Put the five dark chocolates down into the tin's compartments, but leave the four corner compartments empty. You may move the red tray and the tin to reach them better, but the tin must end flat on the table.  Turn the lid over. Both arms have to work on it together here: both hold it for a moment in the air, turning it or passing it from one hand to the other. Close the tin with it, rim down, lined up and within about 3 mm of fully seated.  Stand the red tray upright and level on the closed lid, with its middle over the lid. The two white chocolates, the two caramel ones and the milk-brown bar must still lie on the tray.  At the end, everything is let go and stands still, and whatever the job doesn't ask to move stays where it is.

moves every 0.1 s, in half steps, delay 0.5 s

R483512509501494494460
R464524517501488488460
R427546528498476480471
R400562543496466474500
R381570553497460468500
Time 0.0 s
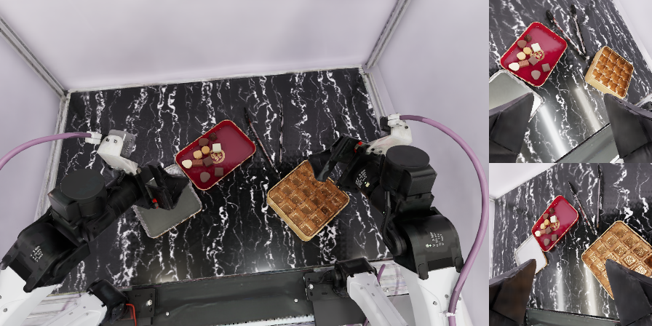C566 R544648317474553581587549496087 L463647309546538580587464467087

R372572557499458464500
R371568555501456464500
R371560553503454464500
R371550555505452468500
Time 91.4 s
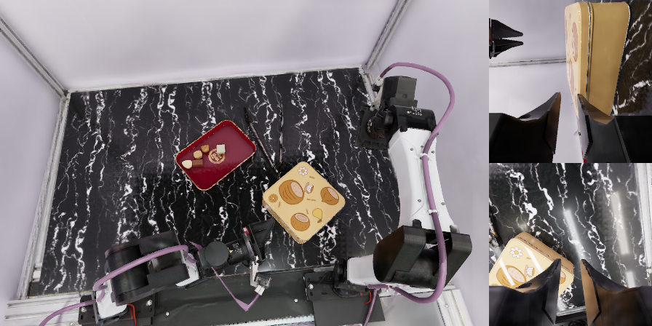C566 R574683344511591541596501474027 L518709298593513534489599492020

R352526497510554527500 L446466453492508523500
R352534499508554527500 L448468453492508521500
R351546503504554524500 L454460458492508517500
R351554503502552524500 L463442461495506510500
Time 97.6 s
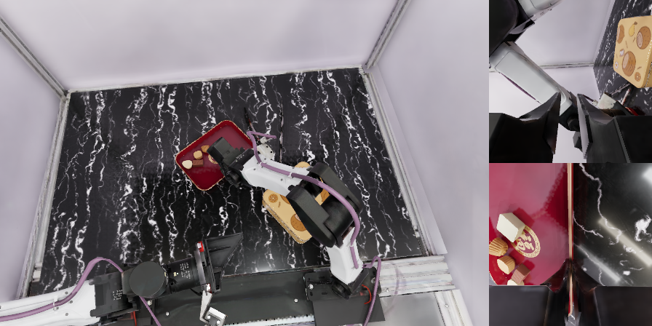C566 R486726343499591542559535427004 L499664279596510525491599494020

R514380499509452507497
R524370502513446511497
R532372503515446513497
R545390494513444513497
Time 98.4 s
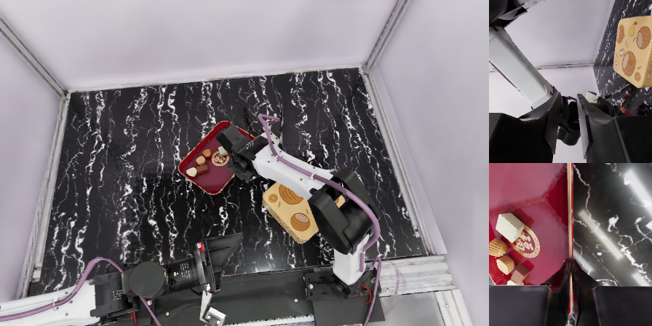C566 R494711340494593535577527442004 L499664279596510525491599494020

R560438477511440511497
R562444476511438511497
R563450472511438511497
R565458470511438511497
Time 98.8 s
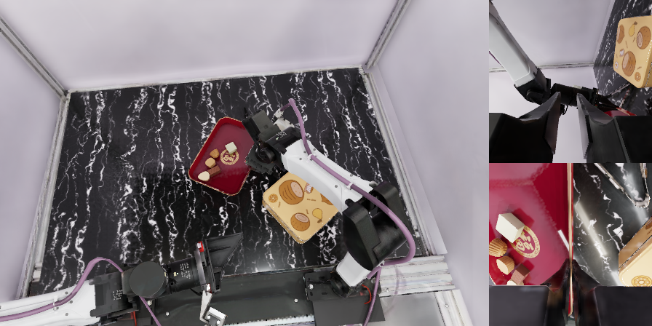C566 R507702337485594531588527460004 L499664279596510525491599494020

R565464470509438511497
R536470475509450511497
R536474475509450511497
R542474476511448513497
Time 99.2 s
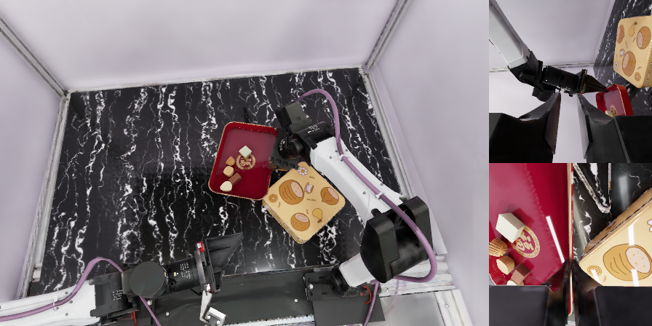C566 R521696335478594527594528481004 L499664279596510525491599494020

R528472480511456515497
R540476483511456513497
R542478484513452513497
R550486482513446513497
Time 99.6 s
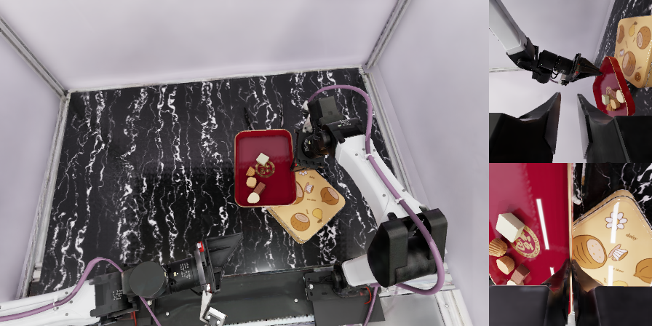C566 R535695332473594520596528500004 L499664279596510525491599494020

R561494487513444513497
R557514491511446513497
R545528494507448513497
R519522494505460512497
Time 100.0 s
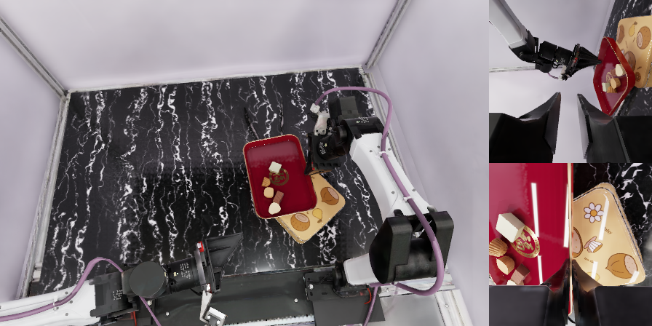C566 R544695329469594515594529517004 L499664279596510525491599494020

R503524494503468514497
R490524495503474514497
R484526495499480516497
R483530492497486514497
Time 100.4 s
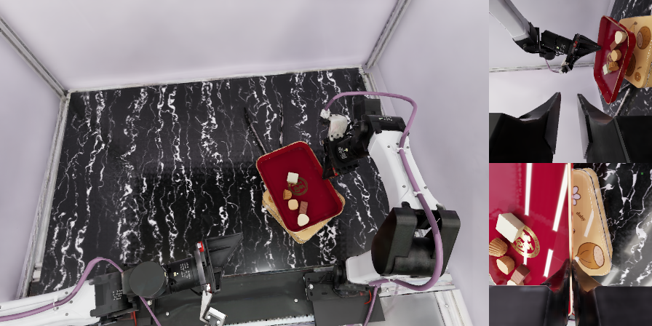C566 R558699328466593510588529537004 L499664279596510525491599494020

R480528494499492514497
R480524496501496514497
R480518498501498514497
R478516498499498514497
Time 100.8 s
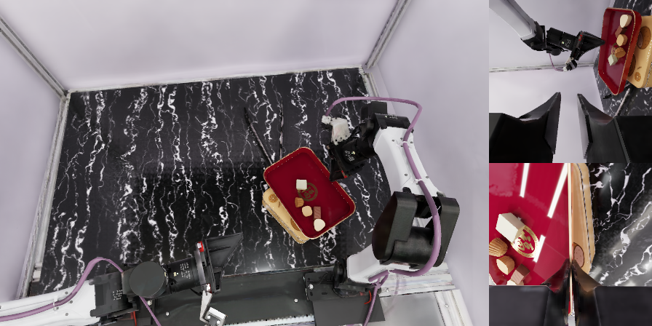C566 R562703328464593506582528549004 L499664279596510525491599494020

R478516496499500514497
R476518494497500514497
R477518490497500514497
R481514492497500512497
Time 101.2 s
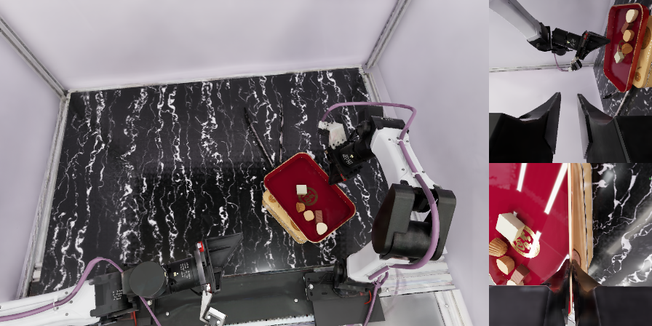C566 R562707327464593504580529552004 L499664279596510525491599494020

R483512492497500510497
R484508495497500508497
R487506493497500508497
R487506493497500508497
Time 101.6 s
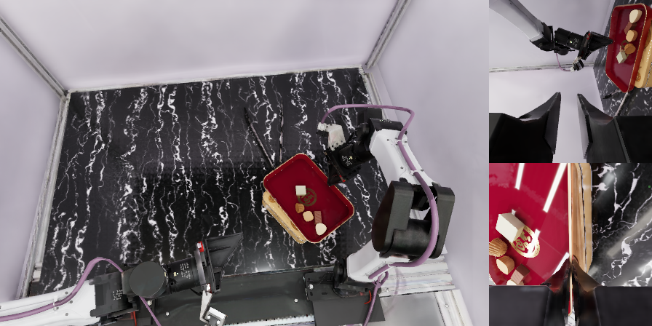C566 R562709327462592504580531552004 L499664279596510525491599494020

R487506493497500508497
R486506495497500506497
R490502497
R492500499
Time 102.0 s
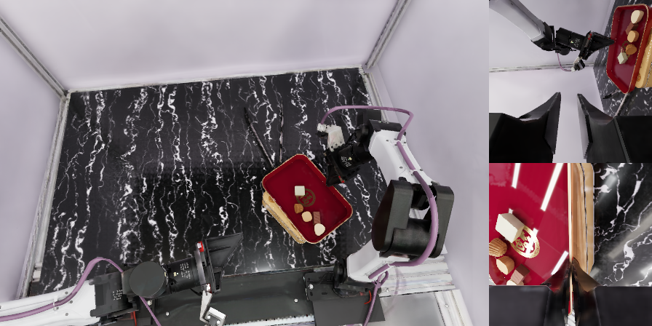C566 R561710327461592504579531552004 L499664279596510525491599494020

R496500500
hold
hold
hold
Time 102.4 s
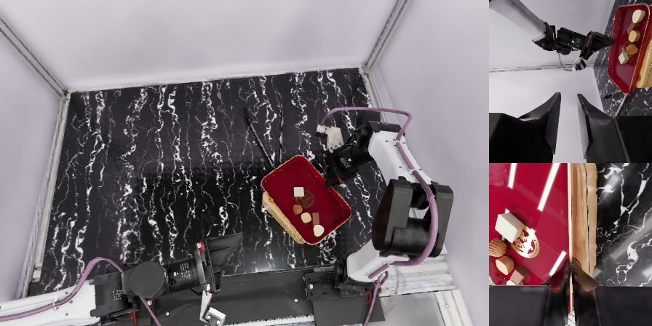C566 R560711326460591503579533552004 L499664279596510525491599494020

R498500500500502502524
R498498500500502502524
R498500500500502500521
hold
